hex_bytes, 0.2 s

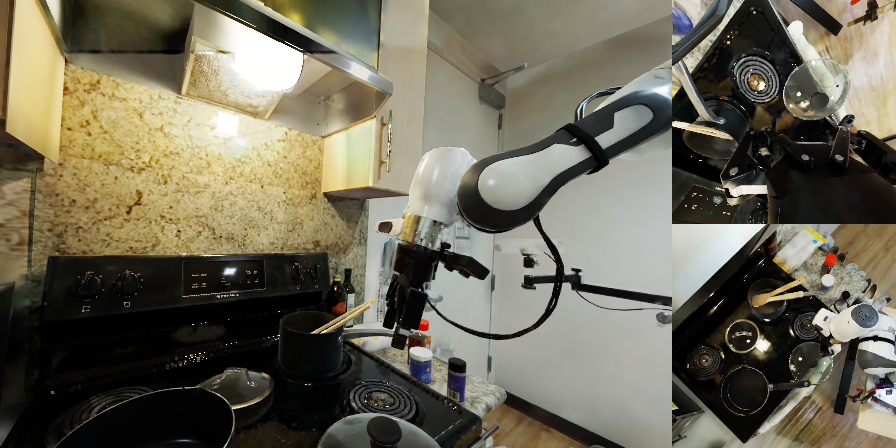R 110 190 482, -24 97 2, -2 2 -100, 80. Camera 373, 0 -1 100, 100 -5 0

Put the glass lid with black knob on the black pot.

8328F08C67F07F0818163
